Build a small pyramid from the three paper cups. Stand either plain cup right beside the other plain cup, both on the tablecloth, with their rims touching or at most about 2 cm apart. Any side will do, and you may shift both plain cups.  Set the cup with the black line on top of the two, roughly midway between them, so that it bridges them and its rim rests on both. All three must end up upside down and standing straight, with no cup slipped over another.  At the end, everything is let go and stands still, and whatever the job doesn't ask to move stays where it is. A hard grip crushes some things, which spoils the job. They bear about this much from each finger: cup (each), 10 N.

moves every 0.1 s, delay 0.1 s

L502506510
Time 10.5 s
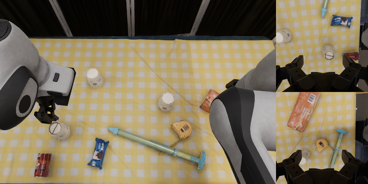C569 R564648287500600499489499401085e552561169 L439648295497600497488497401085e427561181

L504511521
L506517531
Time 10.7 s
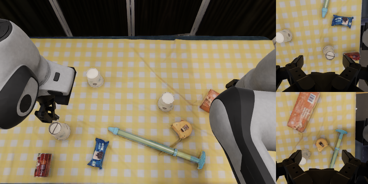C569 R564648287500600499489499401085e552561169 L439650298497600497488497401085e427559185

L507518533
L506512525501500499500
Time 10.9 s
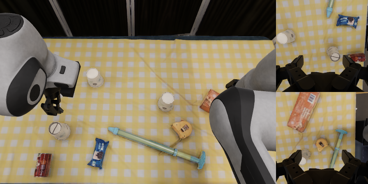C569 R564648287500600499489499401085e552561169 L441654305497600497488497401085e428557193

L505512525
L506514527
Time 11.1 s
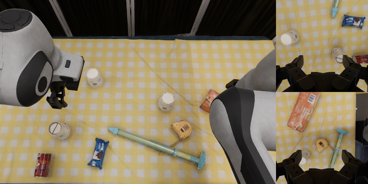C569 R564648287500600499489499401085e552561169 L442656310498600498488498401085e429555200

L506518532
L507518533
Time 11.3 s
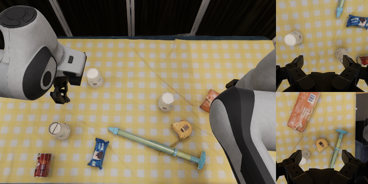C569 R564648287500600499489499401085e552561169 L443661316498600498488497401085e430554207

L507515532501500499500
L506515530
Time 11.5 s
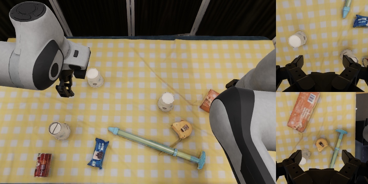C569 R564648287500600499489499401085e552561169 L444663323498600498488498401085e431553216

L506519530
L506520530
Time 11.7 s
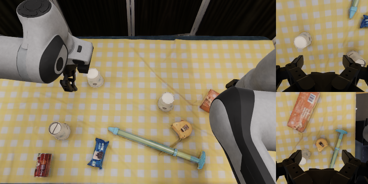C569 R564648287500600499489499401085e552561169 L445667328499600499488498401085e432554223

L507519530
L506520528501500499500
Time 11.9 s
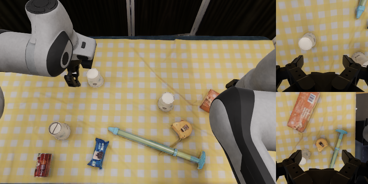C569 R564648287500600499489499401085e552561169 L447672334499600498488498401085e433555231

L505522526
L504523523
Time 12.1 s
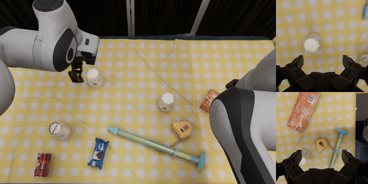C569 R564648287500600499489499401085e552561169 L448676340500600500488499401085e433556238

L503515515
L502512510
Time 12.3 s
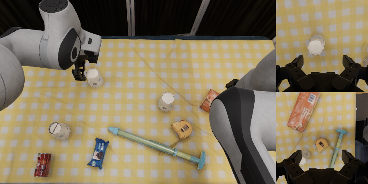C569 R564648287500600499489499401085e552561169 L449680343500600499488499401085e434558242

L502512506
L502516507
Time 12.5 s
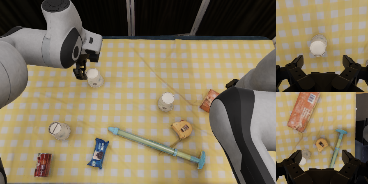C569 R564648287500600499489499401085e552561169 L449682344500600499488499401085e434559245

L501515507
L501509505
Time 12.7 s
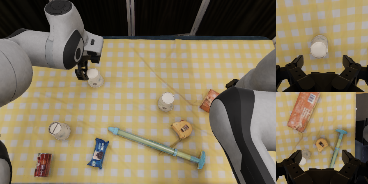C569 R564648287500600499489499401085e552561169 L449686345500600499488499401085e435559247

L501506504
L501507504501499500500
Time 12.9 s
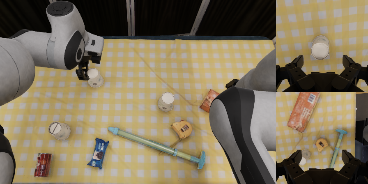C569 R564648287500600499489499401085e552561169 L449686346500600499488499401085e435560249

L501508504
L500509503
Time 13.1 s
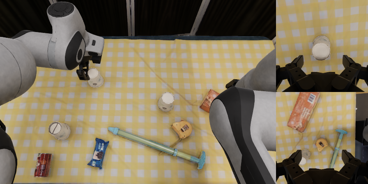C569 R564648287500600499489499401085e552561169 L449688347500600500489500401085e435560250

L500507503
L500504503
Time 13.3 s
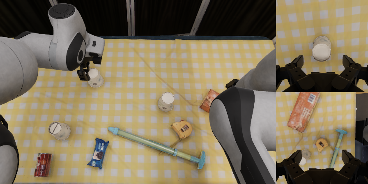C569 R564648287500600499489499401085e552561169 L449689347500600500489500401085e435561251

L500501502
hold
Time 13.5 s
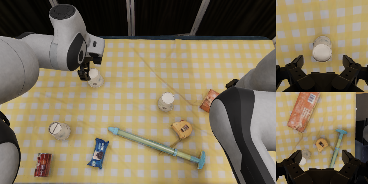C569 R564648287500600499489499401085e552561169 L449690347500600500489500401085e435561251

hold
hold
L500510501500500500489
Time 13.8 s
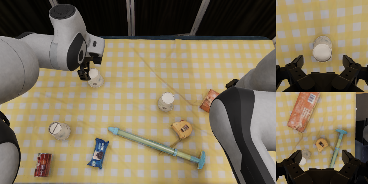C569 R564648287500600499489499401085e552561169 L449690347500600500489500401085e435561251

L501520501500500500489
L501517501500500500492
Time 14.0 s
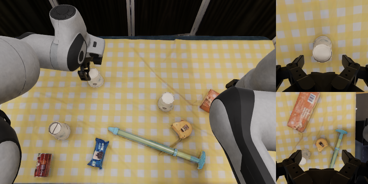C569 R564648287500600499489499401085e552561169 L449693347500600500489500401074e435562253

L500513501
L500509501
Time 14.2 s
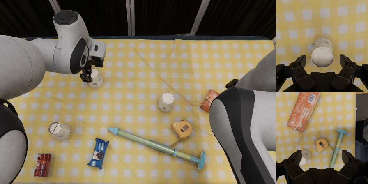C569 R564648287500600499489499401085e552561169 L450696347500600500489500401074e436563255

L500513501
L500514501
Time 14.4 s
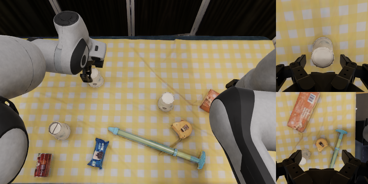C569 R564648287500600499489499401085e552561169 L450699347500600500489500401074e436564257

L500508501
L500506500
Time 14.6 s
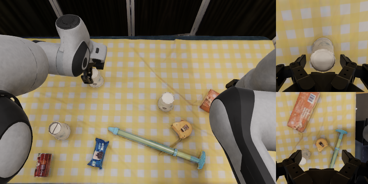C569 R564648287500600499489499401085e552561169 L450701348500600500489500401074e436565258

L500504500
L500503500501500500481
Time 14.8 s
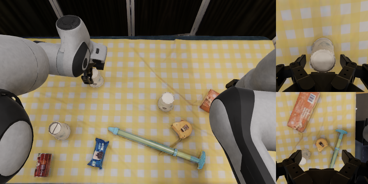C569 R564648287500600499489499401085e552561169 L450702347500600500489500401074e436565259

L500500501501500500481
L500499500500500500484
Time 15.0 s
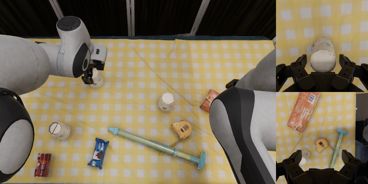C569 R564648287500600499489499401085e552561169 L450702348500600500489500401063e436565259

L500499499500500500493
hold
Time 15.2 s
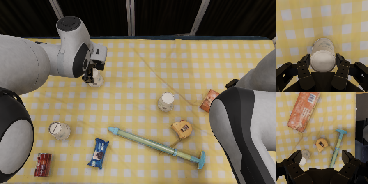C569 R564648287500600499489499401085e552561169 L450702348500600500489500401055e436565259

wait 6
L500503500
L500506500
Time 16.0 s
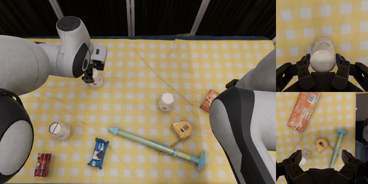C569 R564648287500600499489499401085e552561169 L450702347500600500489500401056e436565259

L500509501
L500507501
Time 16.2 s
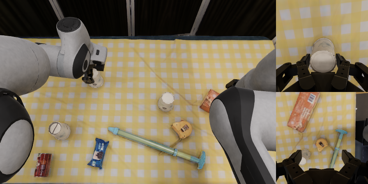C569 R564648287500600499489499401085e552561169 L450703347500600500489500401056e436566259

L500503501
L500502501
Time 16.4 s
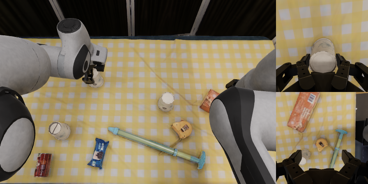C569 R564648287500600499489499401085e552561169 L450704348500600500489500401056e436566260

L500502501
L500502501
L500502501
L500502501
L500502501
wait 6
L502494500
L503487499
L514479494
